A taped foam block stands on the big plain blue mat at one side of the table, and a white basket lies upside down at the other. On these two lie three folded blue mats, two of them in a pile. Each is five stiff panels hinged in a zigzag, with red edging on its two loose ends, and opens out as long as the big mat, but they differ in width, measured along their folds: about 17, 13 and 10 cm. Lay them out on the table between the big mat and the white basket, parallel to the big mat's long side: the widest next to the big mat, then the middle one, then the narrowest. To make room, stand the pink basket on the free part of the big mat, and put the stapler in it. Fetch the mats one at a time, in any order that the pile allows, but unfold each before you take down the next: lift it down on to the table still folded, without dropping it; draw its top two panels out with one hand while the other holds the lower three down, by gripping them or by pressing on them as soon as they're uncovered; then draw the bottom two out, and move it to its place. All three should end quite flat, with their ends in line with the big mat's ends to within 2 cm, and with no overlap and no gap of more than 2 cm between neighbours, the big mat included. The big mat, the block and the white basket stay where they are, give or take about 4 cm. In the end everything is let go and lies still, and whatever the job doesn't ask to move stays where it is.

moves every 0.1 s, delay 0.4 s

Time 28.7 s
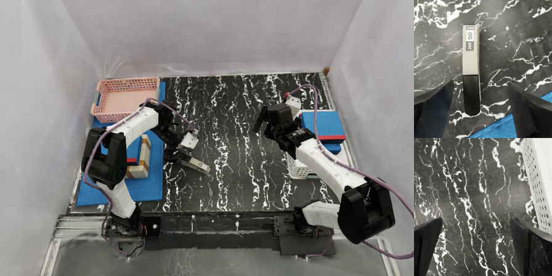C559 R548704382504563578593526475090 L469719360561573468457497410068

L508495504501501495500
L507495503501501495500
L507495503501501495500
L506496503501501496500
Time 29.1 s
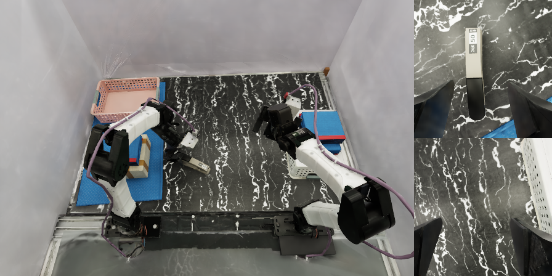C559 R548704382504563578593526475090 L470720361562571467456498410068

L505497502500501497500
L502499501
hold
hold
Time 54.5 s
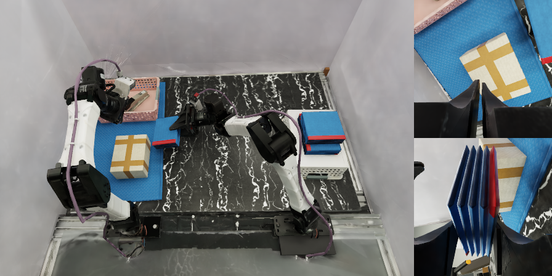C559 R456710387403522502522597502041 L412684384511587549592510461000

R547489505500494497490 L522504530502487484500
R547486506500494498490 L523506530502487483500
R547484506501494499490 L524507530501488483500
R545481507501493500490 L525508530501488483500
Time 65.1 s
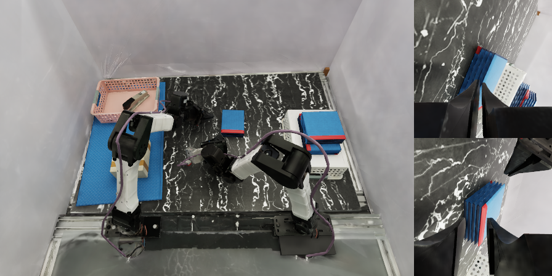C559 R499728387478542588494410542028 L491728418561556557541417538000

R518505499503509498500
R514502500503507498500
R509498501503506500500
R506497501502504500500
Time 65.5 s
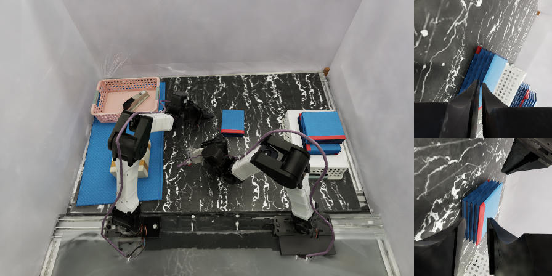C559 R500728387480540589495409540028 L491728418561556557541417538000

R503498501
hold
hold
hold
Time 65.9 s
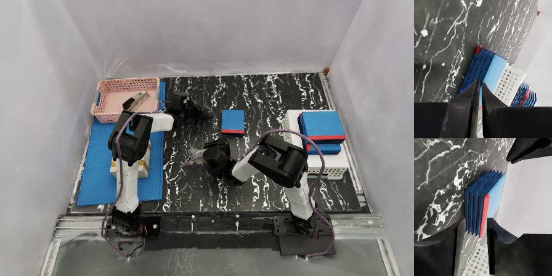C559 R504728387485538591495408538028 L491728418561556557541417538000

hold
R506501508499500498500 L504498510500508500500
R514502516498501496500 L507496521501516500500
R523502522498503496500 L508496519501516500500
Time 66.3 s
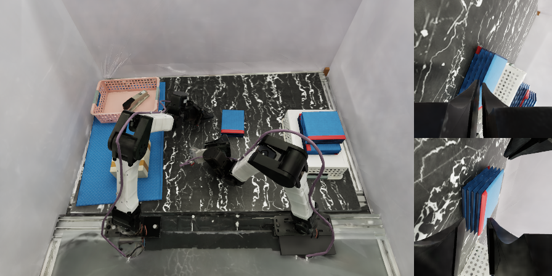C559 R504728387486538592496407537028 L491728418561556557541417538000

R528502525498505496500 L502500510501512501500
R527502523498505497500 L497506495498507502500
R523502518498504498500 L499506492498505502500
R514496517501502502500 L500504496500503501500
R509490518504501505500 L500502498
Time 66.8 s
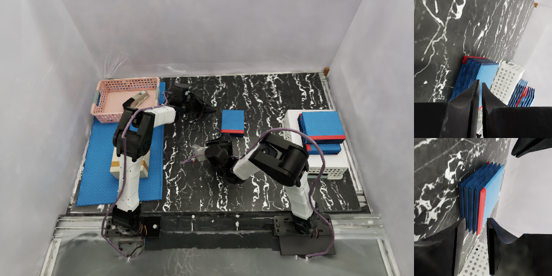C559 R509728391491538592497407538028 L493726425567554552543416532000

R502478519502506503500
R497468519499510500500
R493460520498509498500
R495457518499507499500
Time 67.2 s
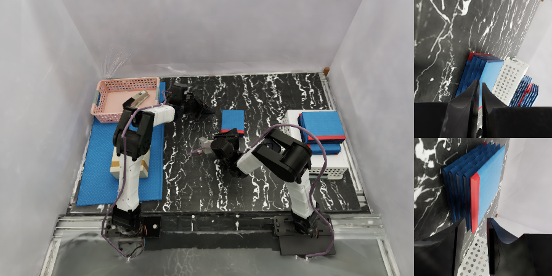C559 R516728396497537593500407537028 L493727423568555548545417532000

R502463511499505499500
R506479508499503498500
R505490509
R505496510
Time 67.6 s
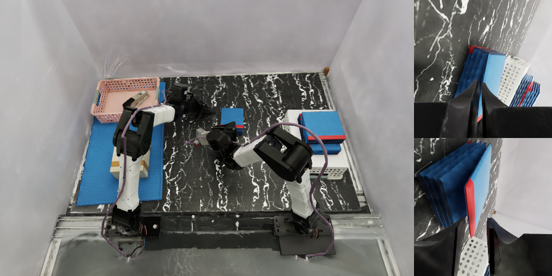C559 R513721402503537593503407537028 L493727422568555548546417531000

R504498510
R503500511
R502502512
R501501512
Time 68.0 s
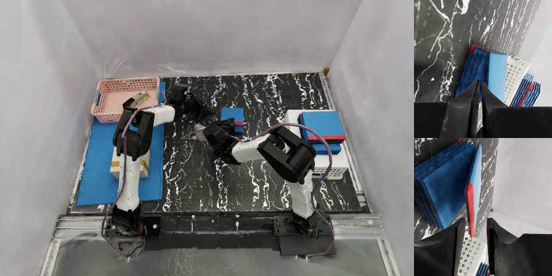C559 R513719402504539592501408539028 L493727422568555548546417531000

R500499513503501502500
R500496512503501502494
R499493511503501502494
R500491510503501502500
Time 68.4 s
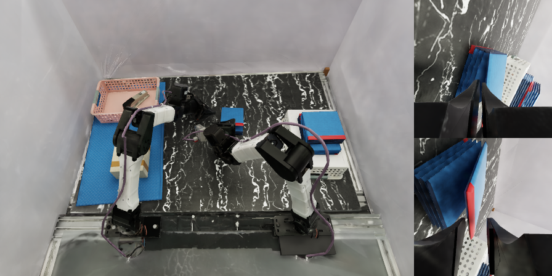C559 R514722402506540591500408540028 L493727422568555548546417531000

R500490510503500502500
R500490510503500502500
R500490510502501502500
R499492509502500502478
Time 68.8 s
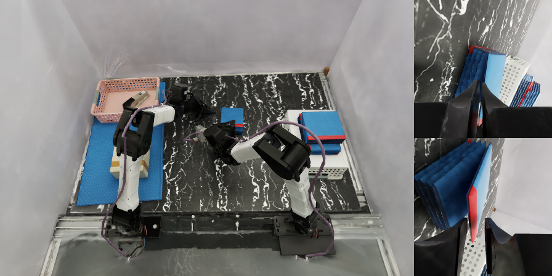C559 R514723403506540592500408540022 L493727423568555548546416531000

R498493506501500501478
R498498502500499500486
R498500500499499499493
R498500500499499499493
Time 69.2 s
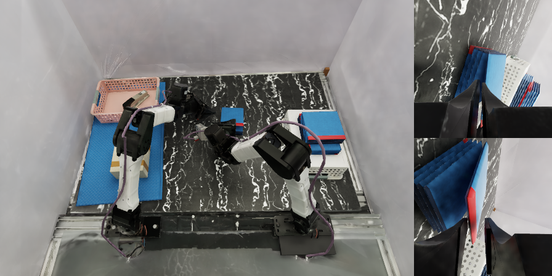C559 R514721405506538592503407538014 L493727423568555548546416531000

R498500500499499500493
hold
R500502499
R500502499
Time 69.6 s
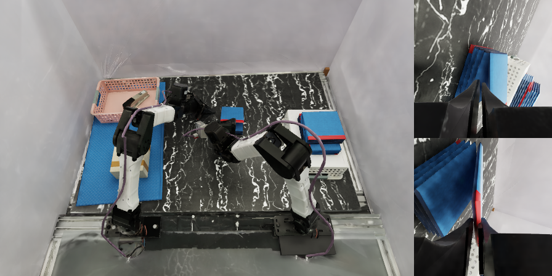C559 R514720406506537593503407537008 L493727423568555548546416531000

R500502499
hold
hold
hold
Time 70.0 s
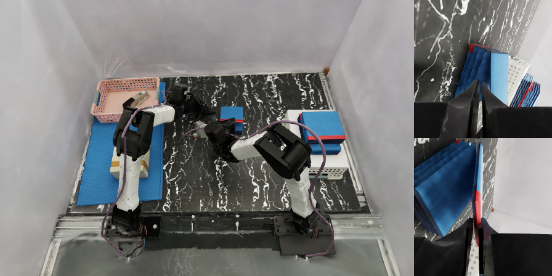C559 R514720406506538593503407537008 L493727423568555548546417531000

hold
R505499491501492500493 L497501493499492500500
R508499482501484500493 L493502486499485500500
R509484478501485500493 L497499488500485500500
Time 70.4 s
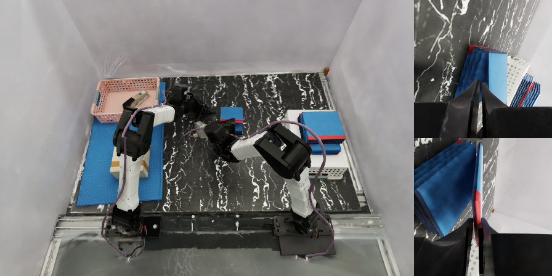C559 R513721406505538592503408538008 L493727423568555548546417531000

R505469479500488499493 L505480499504489499500
R499461486501493500493 L516460514511495497500
R499458482501496500493 L523457516512498496500
R501461477 L526461515510499497500
R501466475 L527464515509500497500
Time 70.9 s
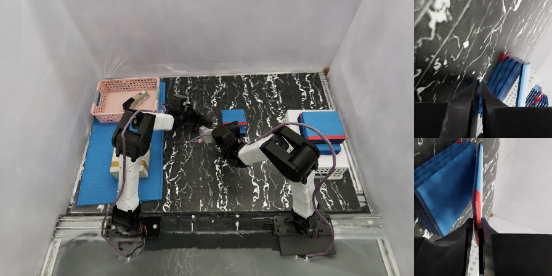C559 R516718401496538592499408538008 L489739416560563550544422545000

R501472475 L534469513508500497500
R502478478 L536478509506500498500
R503483482 L535486507504500499500
R503489487 L527492505
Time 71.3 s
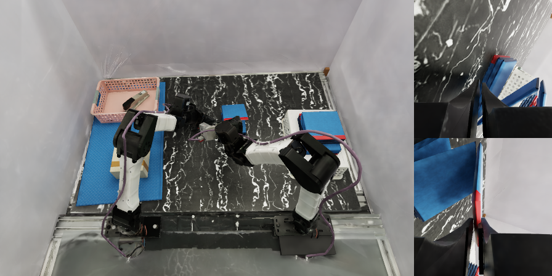C559 R516706397492537592498407537008 L493734419560559554542420542000

R503491489 L519499502
R503492491 L512502500
R503492491 L511502500
R502491491 L512501499
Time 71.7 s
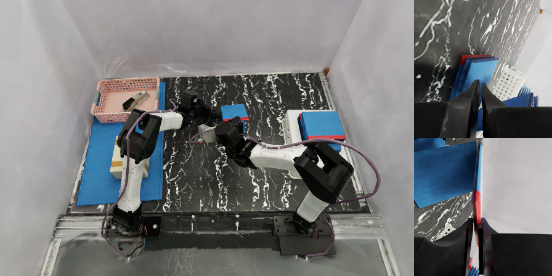C559 R516701393491538592496408538008 L502730420561556555541417538000

R502492493 L511503497
R502493493 L509504497
R502494494 L507506496
R502495494 L507508496
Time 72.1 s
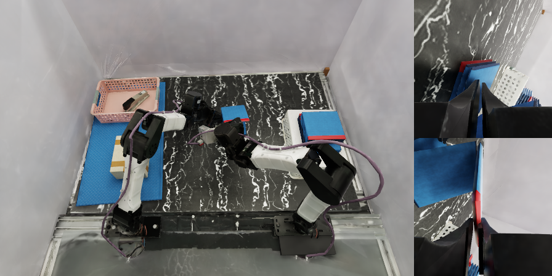C559 R516700391492539592496408539008 L503732420561557556541418539000

R502495494 L507507496
R502495494 L507506496
R502495495 L506507495
R502497497 L506507495
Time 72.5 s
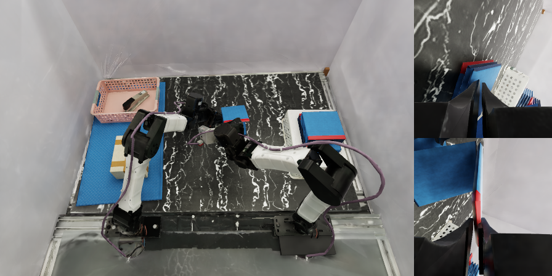C559 R516700391492539592496408539008 L504733420561556557540417538000

R503499499 L505507495
R502500500 L505507495
R502501500 L505507495
L504507495
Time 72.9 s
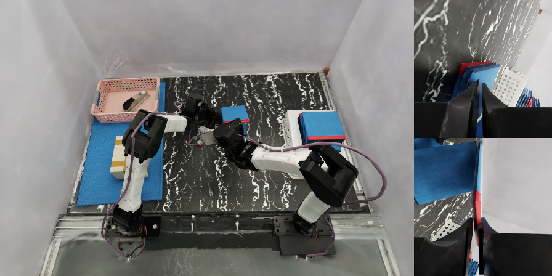C559 R516699390493538592497408538008 L504733420561554558539416537000

L502506495
L500506496
L499506497
L499506497
